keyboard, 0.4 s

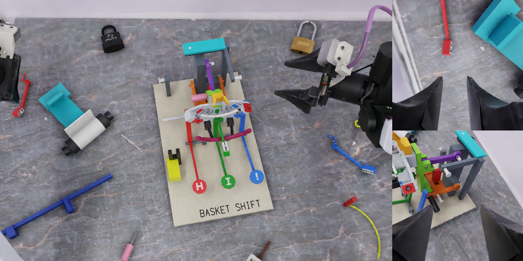R 172 657 423, -92 11 37, 34 -24 91, 60. L -432 752 440, -4 91 40, 99 10 -13, 29. Camera 868, -1 91 42, 100 1 0

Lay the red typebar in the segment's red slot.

L> a14 f9 w5 k2 q2 l1
